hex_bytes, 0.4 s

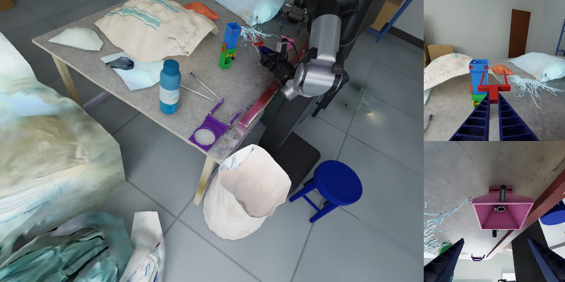R 626 747 1428, -18 87 -47, 95 2 -32, 103. L 348 625 1023, -48 -7 87, 88 -5 48, 14. Camera 868, 14 81 57, 99 -17 0

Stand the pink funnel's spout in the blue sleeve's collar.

8BA8787D87D080C8460008036BC87E81B7C3837FFF
